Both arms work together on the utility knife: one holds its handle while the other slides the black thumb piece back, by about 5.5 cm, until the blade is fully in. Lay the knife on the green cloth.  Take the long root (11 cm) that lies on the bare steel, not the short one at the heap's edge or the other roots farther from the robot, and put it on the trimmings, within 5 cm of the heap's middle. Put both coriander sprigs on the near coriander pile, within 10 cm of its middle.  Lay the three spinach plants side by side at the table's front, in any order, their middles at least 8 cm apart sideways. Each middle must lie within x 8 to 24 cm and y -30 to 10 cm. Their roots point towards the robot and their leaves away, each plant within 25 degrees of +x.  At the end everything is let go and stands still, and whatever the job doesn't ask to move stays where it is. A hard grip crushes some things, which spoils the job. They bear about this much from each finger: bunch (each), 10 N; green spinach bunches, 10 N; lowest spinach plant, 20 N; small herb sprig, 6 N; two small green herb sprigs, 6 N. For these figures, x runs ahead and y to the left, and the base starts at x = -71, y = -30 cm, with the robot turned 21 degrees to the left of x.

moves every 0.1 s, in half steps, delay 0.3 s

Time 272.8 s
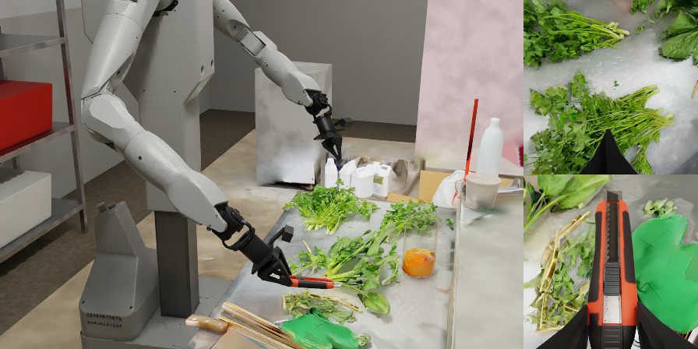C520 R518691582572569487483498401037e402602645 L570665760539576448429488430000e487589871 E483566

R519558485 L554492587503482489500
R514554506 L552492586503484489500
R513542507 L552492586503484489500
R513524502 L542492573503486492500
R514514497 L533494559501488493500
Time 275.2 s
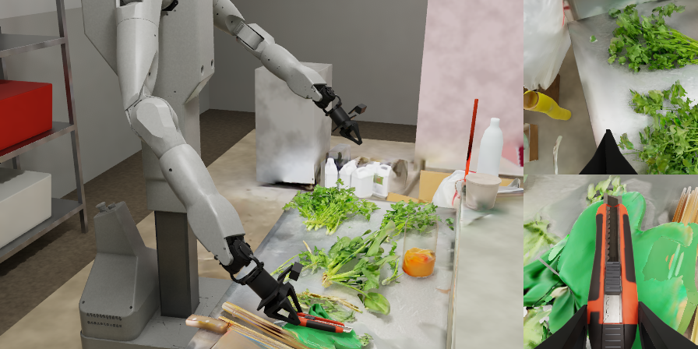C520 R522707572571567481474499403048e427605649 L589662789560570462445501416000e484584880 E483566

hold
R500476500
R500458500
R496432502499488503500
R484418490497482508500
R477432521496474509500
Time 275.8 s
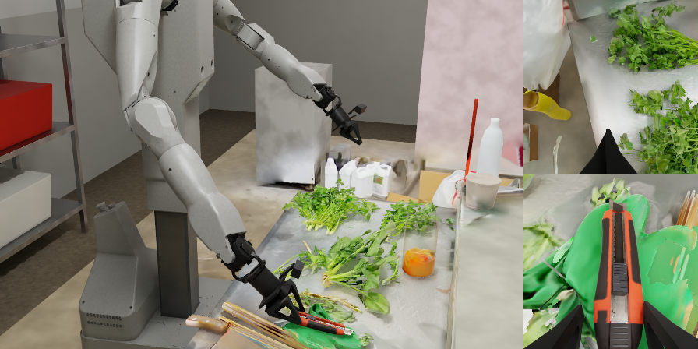C520 R525703576572567483477500403048e421603647 L589662789560570462445501416000e484584880 E483566

R474456559497470511500
R472486594498466513500
R464512613498464514500
R465516611498466514500
R470508602498466514500
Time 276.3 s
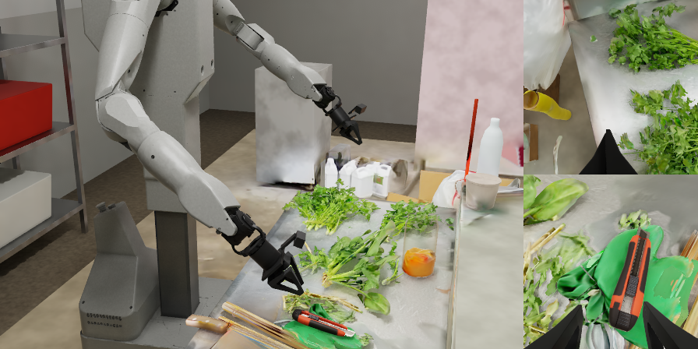C520 R522689585570571496498496400048e405600641 L589662790560570462445501416000e484584881 E483566

R475500594498466513500
R478496593497468511500
R477498595497468511500
R475500599498466510500
R475508599498466513500
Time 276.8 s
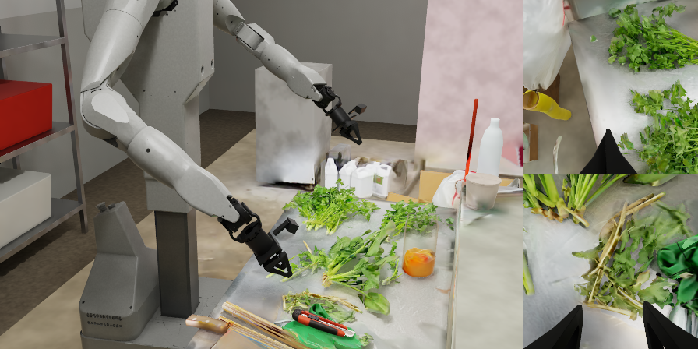C520 R515694613559579515528497404048e395597639 L589662790560570462445501416000e484584881 E483566

R478510597498468513500
R499520568499480507500
R522528538498492501500
R525516509
R517500507
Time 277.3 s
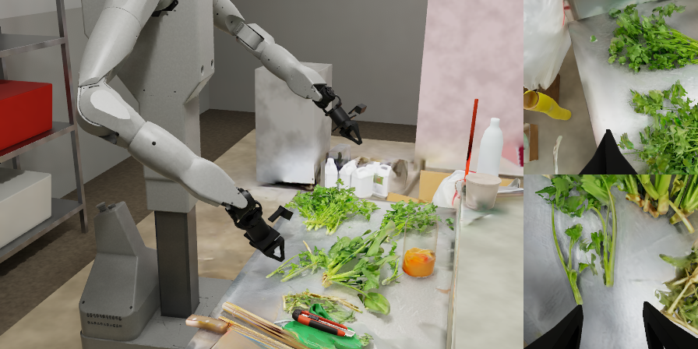C520 R508699639544585530554501416048e393595637 L589662790560570462445501416000e484584881 E483566

R505494502
R500496496
R498498496
R498498496
R498498496
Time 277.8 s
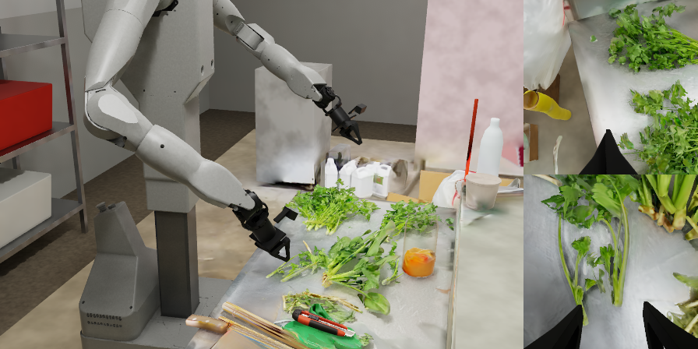C520 R513700640545584528554499416048e396598639 L589662790560570462445501416000e484584881 E483566

hold
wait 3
R510512506502502499484
R522528511502502499484
R534550523501502502492
R553554536
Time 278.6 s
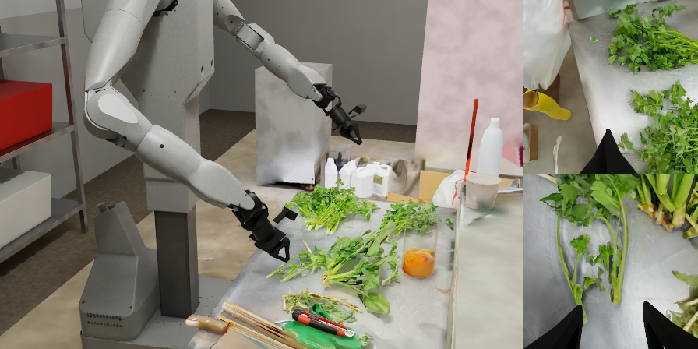C520 R512701639545585528554499416040e398599641 L589662790560570462445501416000e484584880 E483566

R548544531
R536532522
R519522510
R511518503
R505510506
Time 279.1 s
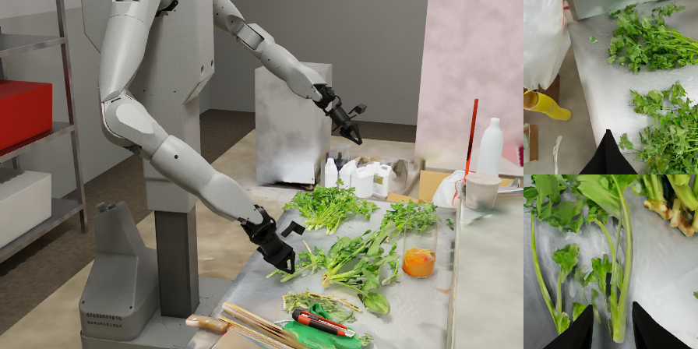C520 R520713644546584528553500415031e407605647 L589662789560570462445501416000e484584880 E483566

R504502507
R507498510
R506496508
R506496508
R506496508
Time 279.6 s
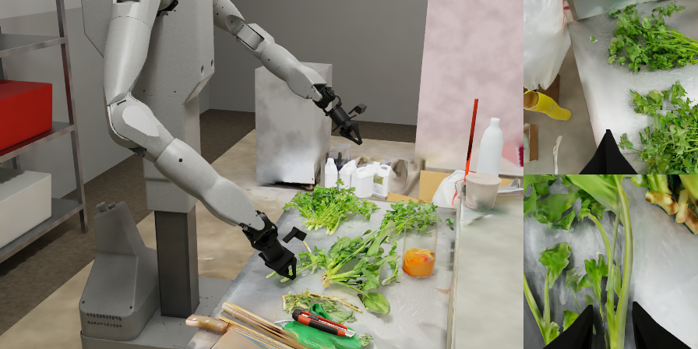C520 R519717643545585527552500415031e410607649 L589662789560570462445501416000e484584880 E483566

R505498504
R502496504
hold
hold
hold
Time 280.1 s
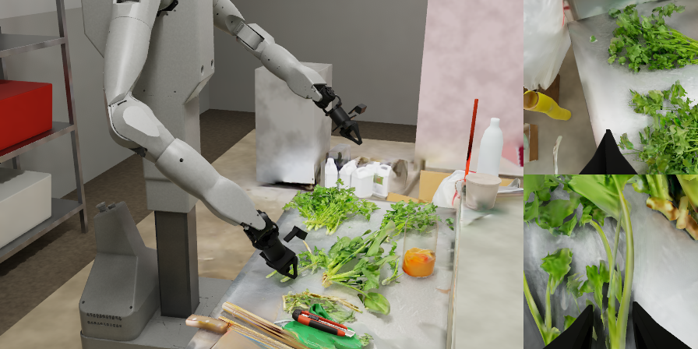C520 R520716643545585528553500415031e410607649 L589662789560570462445501416000e484584880 E483566

hold
R505498502500500500488
R511498503500500500488
R508498507500500500493
R507496505
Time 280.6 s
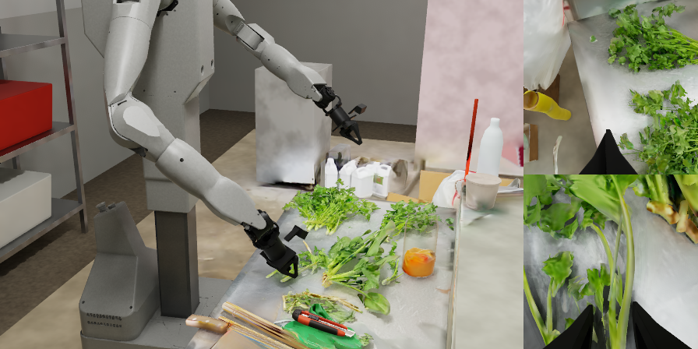C520 R521716644545585528553500415026e410607649 L589662789560570462445501416000e484584880 E483566

hold
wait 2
R501498502500500500508
R501498502500500500508
hold
hold
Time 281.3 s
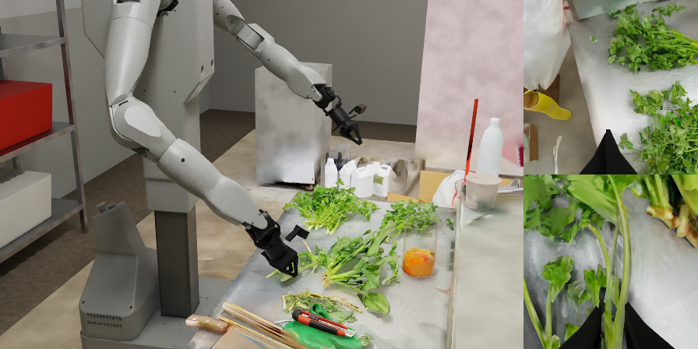C520 R521716644545585528553500415021e411607650 L589662789560570462445501416000e484584880 E483566

hold
hold
R504498503
R505500504
R506498503
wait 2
R498498496
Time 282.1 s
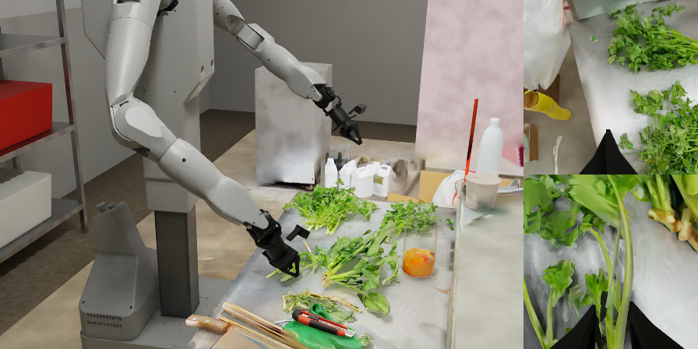C520 R522716645545585528553500415025e411607650 L589662789560570462445501416000e484584880 E483566

hold
R499498498500500500495
R499498498500500500495
R499498498500500500494
hold
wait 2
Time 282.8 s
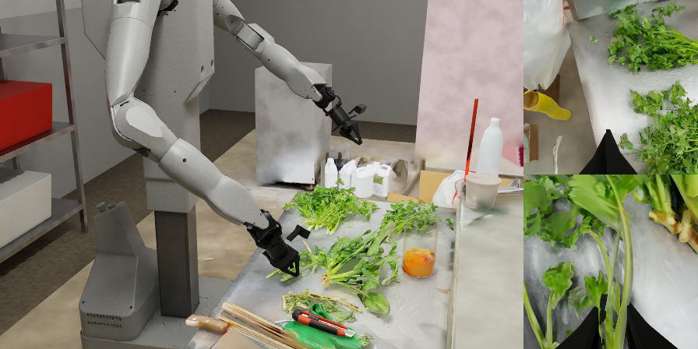C520 R522717645545585528553500415020e411607650 L589662789560570462445501416000e484584880 E483566

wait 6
R500498500500500500495
R500498500500500500495
hold
hold
hold
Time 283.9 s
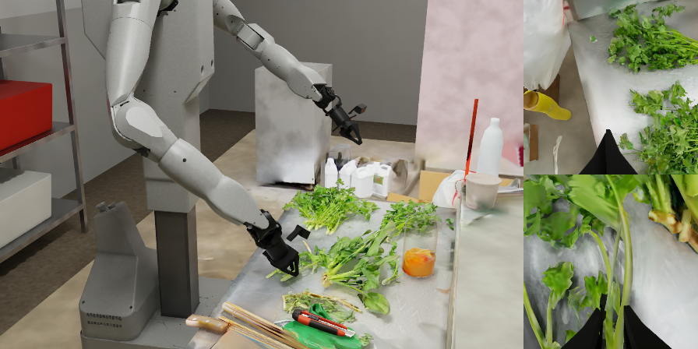C520 R522717645545585528553500415013e411607650 L589662789560570462445501416000e484584880 E483566

hold
R500486500
R500476500
R500454500
R497438495
R495434491
R494438492
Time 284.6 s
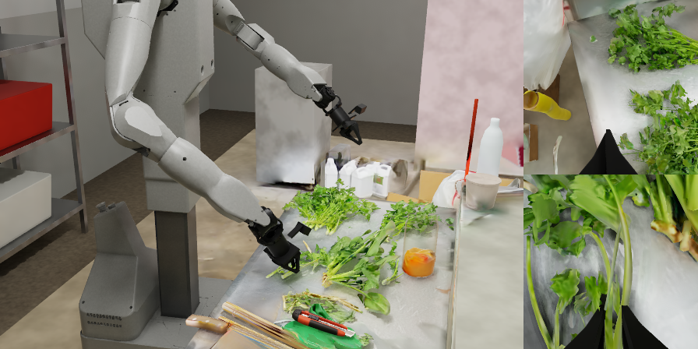C520 R523713647545585528553500415013e410606648 L589662789560570462445501416000e484584880 E483566

R494464497
R496488500
R496500497
hold
hold
